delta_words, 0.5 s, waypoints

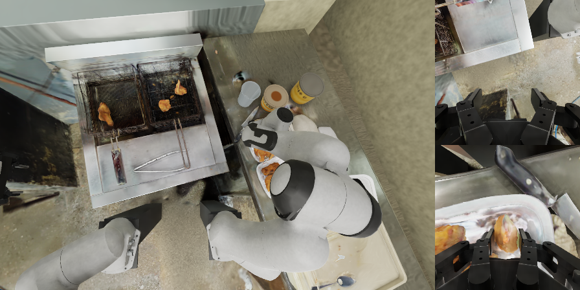R 356 936 276, 0 100 0, -13 0 99, 33. L -495 639 27, 1 100 0, 1 0 -100, 66. Camera 965, 15 96 23, 99 -15 0

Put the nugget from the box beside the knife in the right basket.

R left 6 up 68 near 4 tipaway 0 open 1 L right 0 tipaway 0 open 1
